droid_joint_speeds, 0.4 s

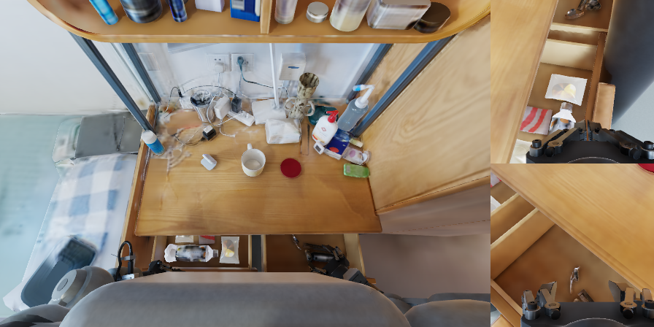R joints -39 2 -85 132 39 -3 41, 122 -244 29, 43 23 -87, 65 -75 13, 69. L joints 128 -61 -45 -137 32 8 60, 64 179 72, 9 -47 -88, -98 -19 0, 5. Camera 113 -7 834, 38 0 -93, 1 -100 0

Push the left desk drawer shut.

[0.00, 0.00, 0.00, 0.00, 0.00, 0.00, 0.00, 0.21, 0.37, -0.60, -0.16, 0.71, -0.46, -0.87, -0.74, 0.95]
